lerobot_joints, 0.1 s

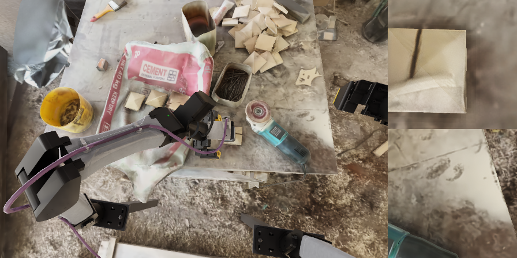R joints -11 87 99 -73 0 2, 344 -377 291, 47 -9 -88, -22 -98 -1, 93. L joints -44 112 75 -21 23 37, 290 -64 80, 7 -61 -79, -100 -6 -4, 92. Camera 110 -46 716, 30 10 -95, 14 -99 -6
{"right_j1.pos": -10.9, "right_j2.pos": 87.4, "right_j3.pos": 98.9, "right_j4.pos": -72.8, "right_j5.pos": 0.4, "right_j6.pos": 1.9, "right_grip.pos": 100, "left_j1.pos": -44.3, "left_j2.pos": 112.2, "left_j3.pos": 74.8, "left_j4.pos": -21.3, "left_j5.pos": 23.0, "left_j6.pos": 36.5, "left_grip.pos": 99}

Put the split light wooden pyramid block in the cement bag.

{"right_j1.pos": -10.9, "right_j2.pos": 87.4, "right_j3.pos": 98.9, "right_j4.pos": -72.8, "right_j5.pos": 0.4, "right_j6.pos": 1.9, "right_grip.pos": 100, "left_j1.pos": -44.4, "left_j2.pos": 117.3, "left_j3.pos": 79.3, "left_j4.pos": -21.6, "left_j5.pos": 23.5, "left_j6.pos": 37.4, "left_grip.pos": 100}
